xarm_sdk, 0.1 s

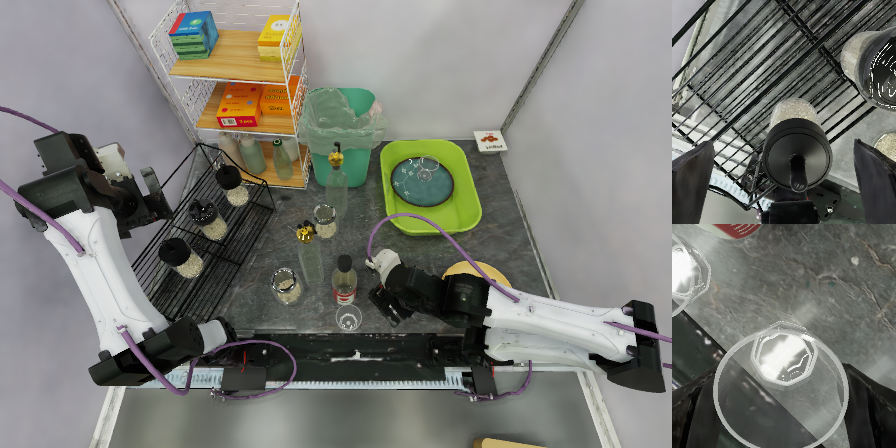R 104 -99 114, 40 43 -81, 74 -67 1, 64. L 209 418 319, 49 24 -84, 44 -90 0, 82. Camera -114 17 859, 50 2 -86, 0 -100 -2
right.set_servo_cartesian([104.4, -98.7, 114.3, 179.5, -36.1, 48.3])
right.set_gripper_position(649)
left.set_servo_cartesian([209.4, 418.2, 318.6, 179.8, -33.0, 26.2])
left.set_gripper_position(838)

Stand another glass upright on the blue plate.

right.set_servo_cartesian([135.2, -103.8, 139.7, 180.4, -38.2, 43.6])
right.set_gripper_position(228)
left.set_servo_cartesian([209.3, 418.0, 318.7, 179.9, -33.0, 26.1])
left.set_gripper_position(850)
